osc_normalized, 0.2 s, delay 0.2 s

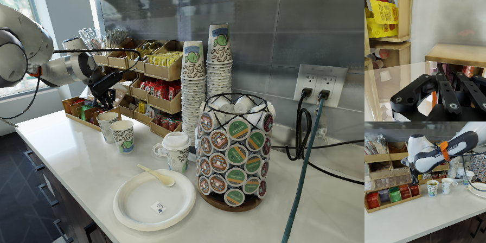R 833 152 87, 32 -7 -95, -88 34 -32, 15. Camera 38 -473 453, 86 29 -42, 30 -95 -4

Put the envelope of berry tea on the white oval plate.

[-0.001, -0.001, -0.002, -0.002, -0.006, -0.007, 0.67]
